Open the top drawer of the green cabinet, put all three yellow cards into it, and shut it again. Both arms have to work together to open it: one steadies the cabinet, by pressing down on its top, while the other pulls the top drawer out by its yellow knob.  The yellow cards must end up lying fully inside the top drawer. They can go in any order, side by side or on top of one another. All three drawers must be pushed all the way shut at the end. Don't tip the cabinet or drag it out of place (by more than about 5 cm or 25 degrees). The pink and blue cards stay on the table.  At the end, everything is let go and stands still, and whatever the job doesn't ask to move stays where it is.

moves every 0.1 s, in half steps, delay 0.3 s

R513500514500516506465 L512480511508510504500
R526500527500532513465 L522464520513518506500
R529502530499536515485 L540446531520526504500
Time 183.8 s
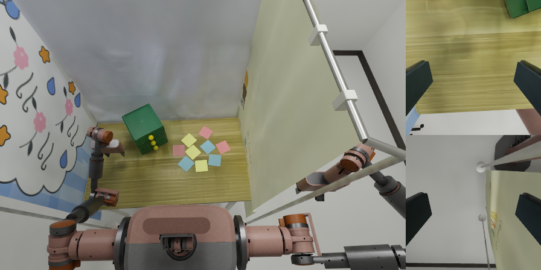C564 R604722293503600496400503501078e663663242 L379798359503600502600497502078e372778298

R531506528499536515500 L554432534527532497500
R531510523496534514500 L565430535530534494500
R532510519494530513500 L570434531529534492500
R534514518494532513500 L577442528528534490500
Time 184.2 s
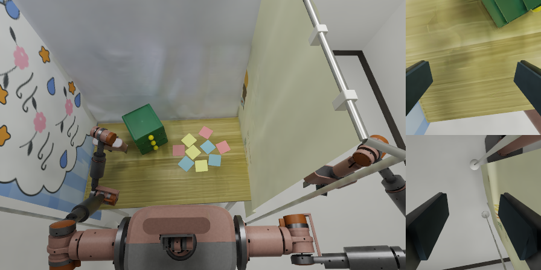C564 R610723299492600497404493526045e666670241 L387788365503599516599500483078e373777301

R536518517494534513500 L581448527528534488500
R537522515490534514500 L582462524527534486500
R536524513490536514500 L582472524525532485500
R535528509489534512500 L570490520517528488500
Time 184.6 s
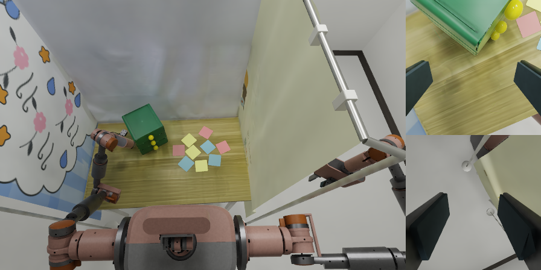C564 R616725303483598497412486546044e668678239 L402776371514593533592500460078e376775303

R534530505487530513500 L556504516513524489500
R533534503486532513500 L538510512507518491500
R535538503486534513500 L527512510504512494500e482504491
R519522500492518507500 L513510506501506497500e482502496
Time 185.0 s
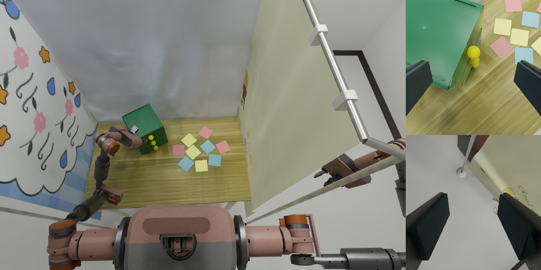C564 R624730306472596495428482567044e670688238 L419770376532584544580501439078e378776303

R504506499 L498508501
L494504500
L496504499
L496504501
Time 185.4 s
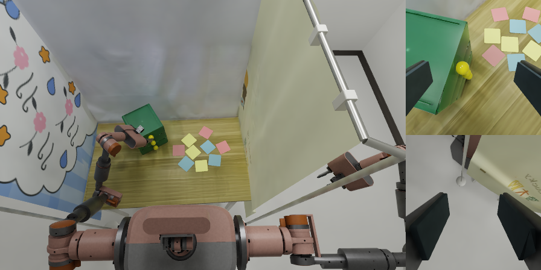C564 R630736307464593494443484580044e671697237 L425771378539581544574501432078e377777301

hold
hold
hold
hold
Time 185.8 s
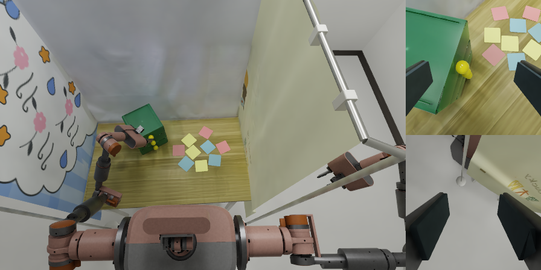C564 R630736307464593493443484580044e671698237 L425771378539581544574501432078e377778301

R513518500492514507500 L522520503
R527538497483528512500 L547540507498500501500
R530546496482532515500 L569558510495500504500
R528546495482530515500 L586566515495500504500
R523548492481528513500 L593568519495500504500e521498505
R520550491481528513500 L593566523495502504500e513490514
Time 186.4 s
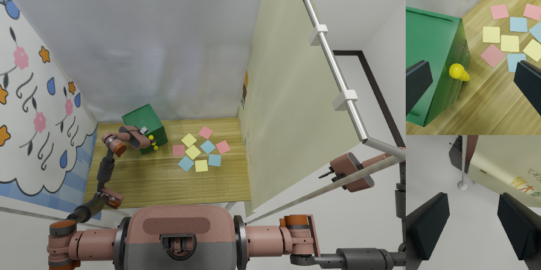C564 R634741306458590491458489590044e671707238 L433779379538582543574501433078e379779300

R517554488481528513500e481586507 L588568527496504506500
R516554486479528513500 L585570532498502505500
R513556483477526514500 L582574535497502503500e524480526
R512558479477526514500 L576576537495502504500e517472537
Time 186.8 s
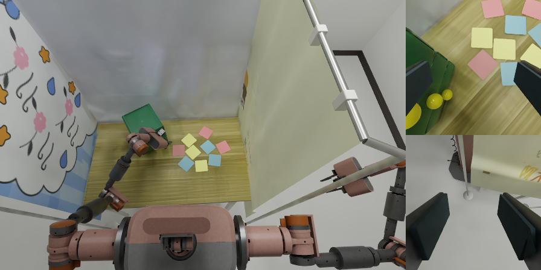C564 R638751304449585489476498597044e669723240 L450792383536584540574500432078e385778301

R509556476477524512500 L564580544496502506500
R504554475475524513500 L559584547
R502556474473524514500 L552590548497502503500e528464537
R500560470473522514500 L545594546e526454544
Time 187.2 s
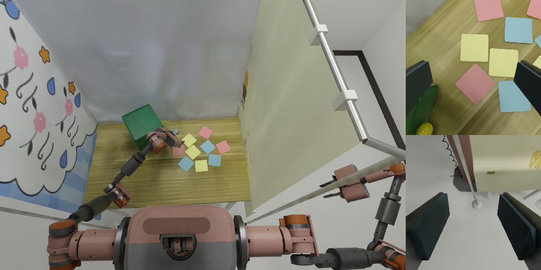C564 R641763300439578486495513599044e665734238 L466807391535586537573500432078e391774306

R495562468473522514500 L529582541498502505500
R493560467470522512500 L521572531
R490558465470520512500 L515554520
R488556466470518512500 L508540512e507474521
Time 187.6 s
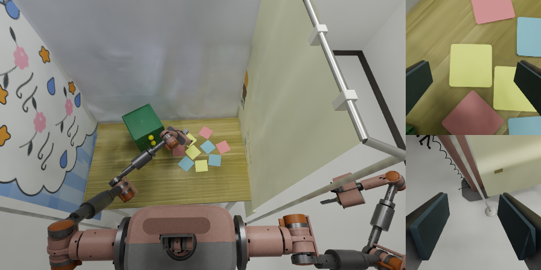C564 R642774295429569484510532594044e663740234 L477826401533587535572500431078e399768312

R491532480484510508500 L502522506e494480519
R496508495 L499504503
hold
hold
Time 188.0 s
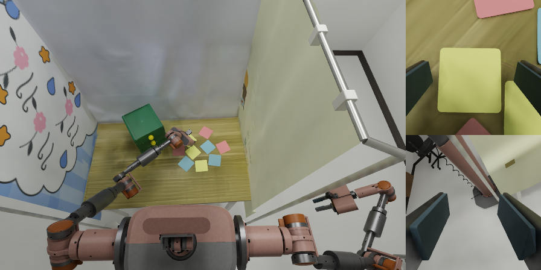C564 R640786288421559481518551584044e660745231 L481836405533588534572500430078e404763315

hold
L501502502497500499500
L501502504
L501502504497500499500
L501502504
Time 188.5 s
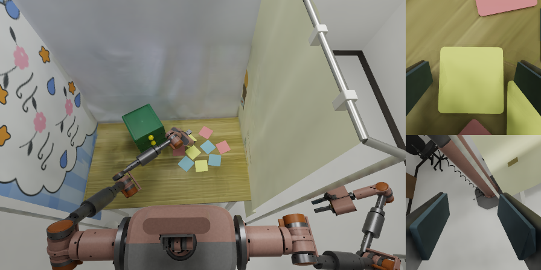C564 R639787287421558481518553583044e659746230 L480837405533588534572500430078e403762316

L499502504499502496500e492486513
L501504504e490486514
L499504504497500499500
L499502504
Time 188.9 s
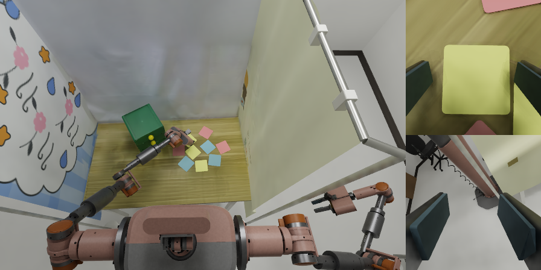C564 R639787287421558481518553583044e659746230 L481837406535588532572497430078e403760318

L499502504497500497500
L499502504
L500502506
L502502506497502497500
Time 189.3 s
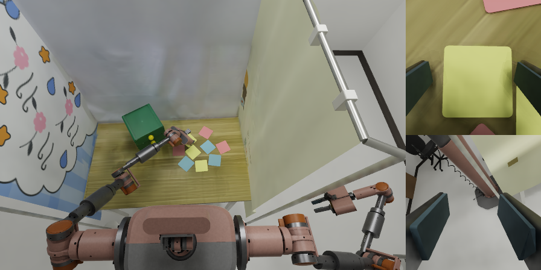C564 R639787287421558481518553583044e659746230 L480838407535588531571496430078e403758319

L501502504
hold
L502502499
L501504502
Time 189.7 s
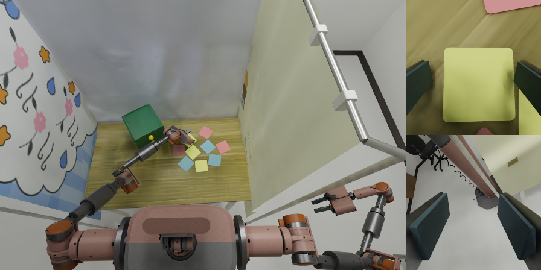C564 R639787287421558481518553583044e659746230 L480839407537588530571494429078e404757320

L501506502e496492506
L500504500e496494506
L500504500
L500504500
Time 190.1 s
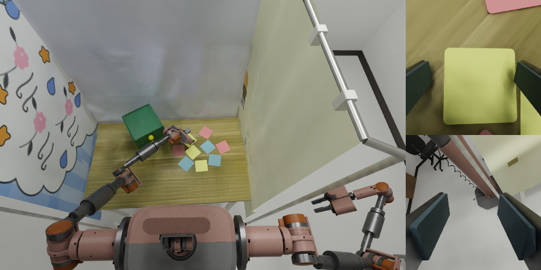C564 R639787287421558481518553583044e659746230 L480840408537588529571493430078e405756321

L500504500
L500504500
L500506500
L500504500
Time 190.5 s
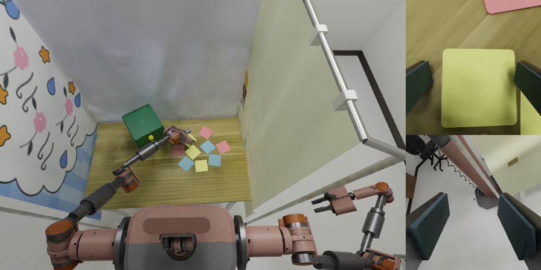C564 R639787287421558481518553583044e659746230 L480840408537588529571494430078e405755321

hold
hold
hold
hold
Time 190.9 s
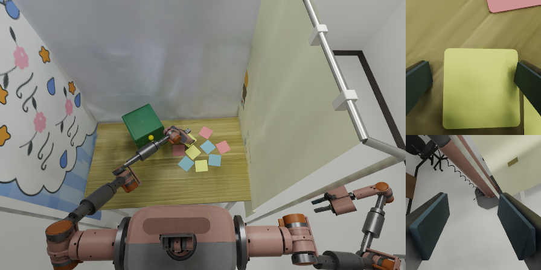C564 R639787287421558481518553583044e659746230 L480841408537588530571494430078e405755321

L502500499
L503500497
L503500497
L503500497
L503502497
L503502497
L503500497
L504500494
L504502494
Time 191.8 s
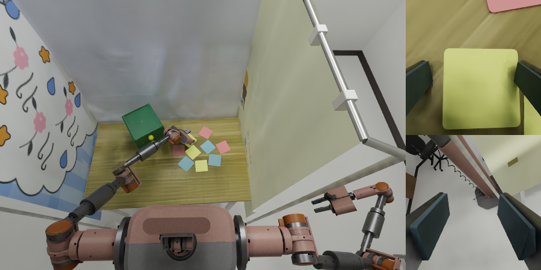C564 R639787287421558481518553583044e659746230 L480841408537588530571494430078e405756321

L504504494501500502500
L503502497503500503500
L503502497503500503500
L504504494503500503500
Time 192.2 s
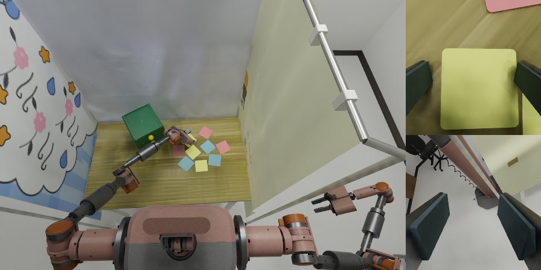C564 R639787287421558481518553583044e659746230 L480841408536588531571495430078e405756321

L502504495503500503500
L502504495504500505500
L501504497
hold
